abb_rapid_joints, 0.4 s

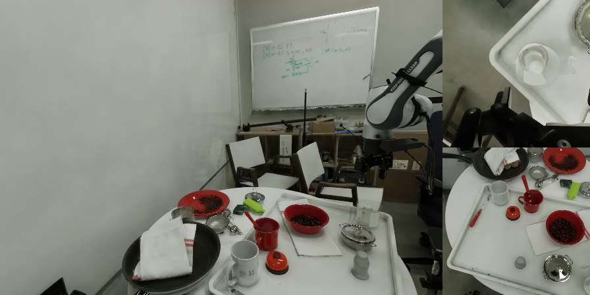R joints -57 10 12 -139 -3 148 3, 354 -341 188, 0 0 -100, 69 72 0, 84. Camera 397 580 546, 55 -80 -25, -83 -55 -6
MoveAbsJ [-56.7,10.0,12.3,-138.9,-3.4,148.4,3.0], vmax, fine, tool0;
g_MoveTo 83.6;

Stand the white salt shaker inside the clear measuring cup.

Stop;
